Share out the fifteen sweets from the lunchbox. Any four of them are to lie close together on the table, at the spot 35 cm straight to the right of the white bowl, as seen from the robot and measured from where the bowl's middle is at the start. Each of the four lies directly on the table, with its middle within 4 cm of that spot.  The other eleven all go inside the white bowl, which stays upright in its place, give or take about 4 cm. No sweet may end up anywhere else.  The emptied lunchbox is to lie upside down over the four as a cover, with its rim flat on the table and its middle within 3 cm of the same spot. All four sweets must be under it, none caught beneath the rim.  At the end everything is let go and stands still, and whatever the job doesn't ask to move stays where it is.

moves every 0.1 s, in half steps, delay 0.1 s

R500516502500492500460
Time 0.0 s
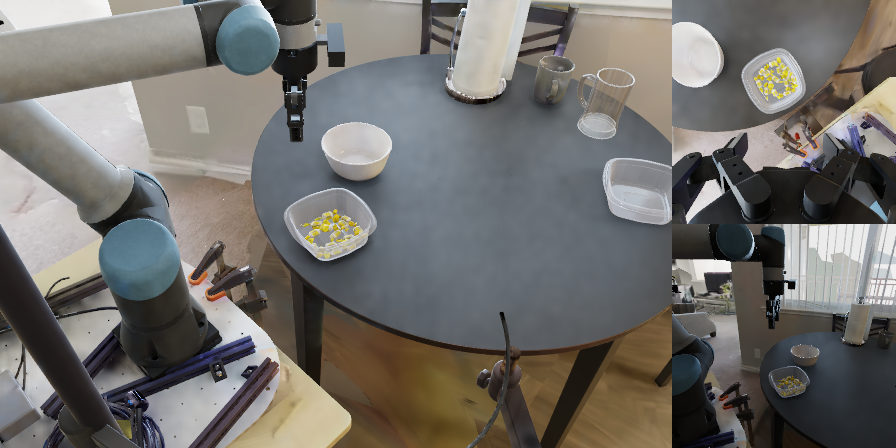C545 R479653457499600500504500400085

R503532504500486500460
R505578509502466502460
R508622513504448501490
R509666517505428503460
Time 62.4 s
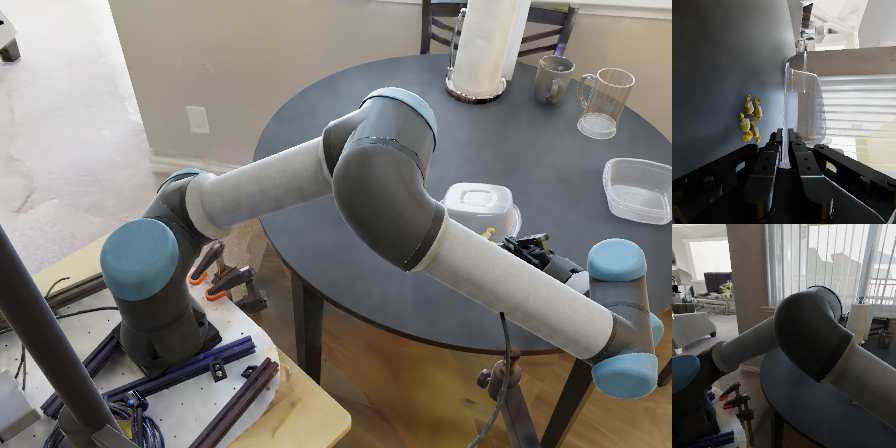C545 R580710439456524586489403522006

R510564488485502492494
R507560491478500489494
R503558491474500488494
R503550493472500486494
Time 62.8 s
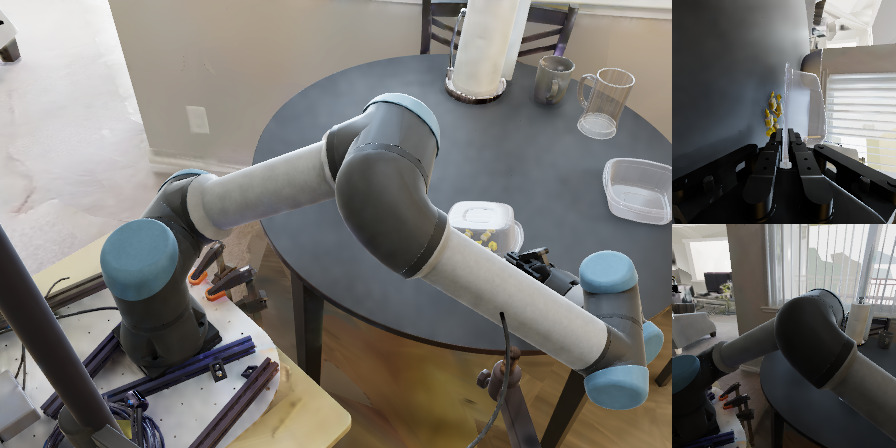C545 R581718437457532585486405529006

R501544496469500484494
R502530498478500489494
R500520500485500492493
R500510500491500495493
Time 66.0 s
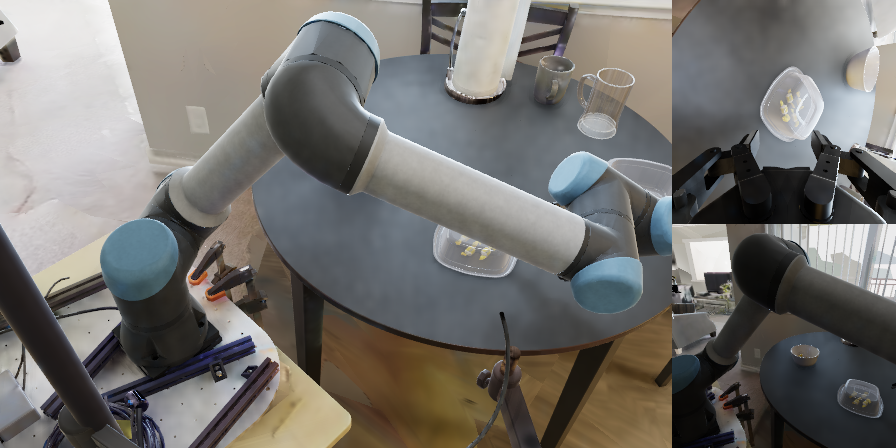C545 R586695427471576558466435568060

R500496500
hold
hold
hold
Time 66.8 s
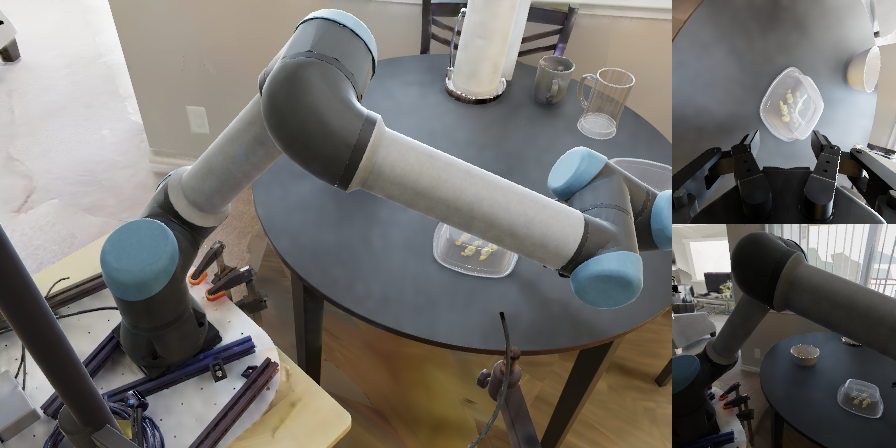C545 R586694427471577557466436569060

hold
hold
hold
hold
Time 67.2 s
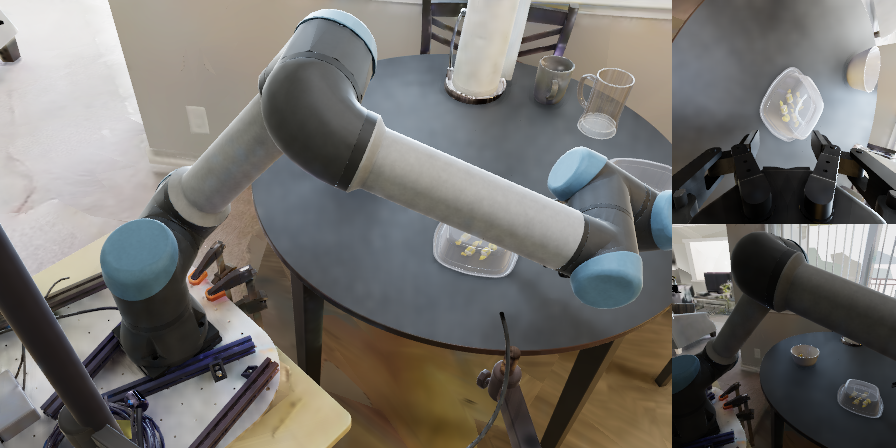C545 R586694427471577557466436569060

hold
hold
hold
hold
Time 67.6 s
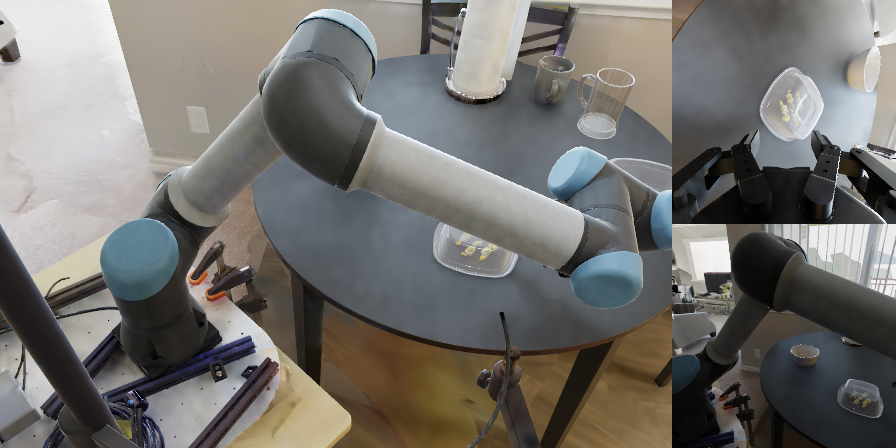C545 R586694427471577557466436569060

done
